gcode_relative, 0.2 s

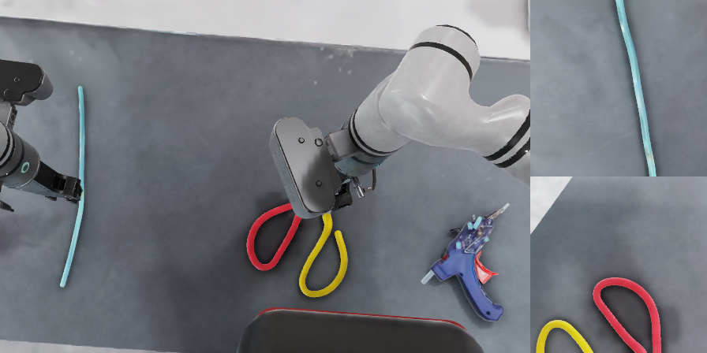R 261 38 73, -16 33 -93, 91 42 0, 27. L 238 383 70, -11 5 -99, -11 -99 -3, 25. Camera 143 -3 869, 16 13 -98, 6 -99 -12

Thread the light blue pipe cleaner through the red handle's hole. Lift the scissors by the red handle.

T1 G91 G1 X-0.4 Y0.8 Z0.4 A0.0 B0.0 C0.0 S25.9
T2 G91 G1 X0.5 Y-0.7 Z-0.5 A0.1 B0.2 C0.0 S25.0
